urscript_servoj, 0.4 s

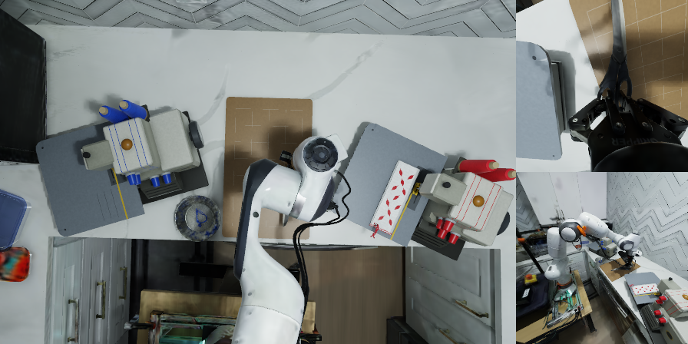R joints -24 16 8 -105 -3 122 0, 598 -182 61, -1 -1 -100, 27 96 -1, 22. Camera 536 -60 1147, 3 0 -100, 7 -100 0
servoj([-0.4213, 0.2734, 0.1392, -1.8399, -0.0544, 2.1225, -0.0022])
rq_move(192)

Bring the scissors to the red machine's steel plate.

servoj([-0.5299, 0.4201, 0.1214, -1.3886, -0.0437, 1.8296, -0.3692])
rq_move(255)
